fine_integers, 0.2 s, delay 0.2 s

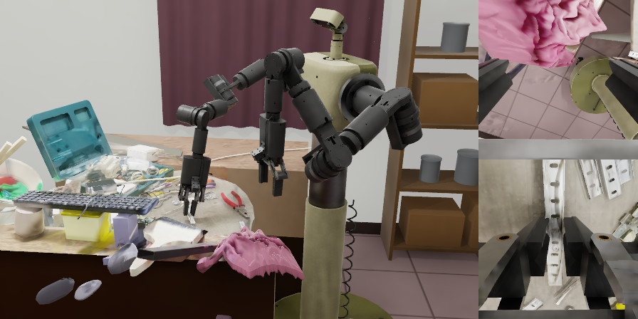R 526 -56 37, 19 3 -98, 98 -9 18, 13. L 419 410 293, 2 -1 -100, 1 -100 1, 78. Camera 949 1611 857, -32 -88 -34, -94 35 0
52620,-5596,3740,22342,20425,2421,1277,41885,40982,29325,31344,129,244,7760

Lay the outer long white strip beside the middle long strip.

53512,1129,4331,17611,23264,4005,726,41885,40982,29325,31346,158,222,7760
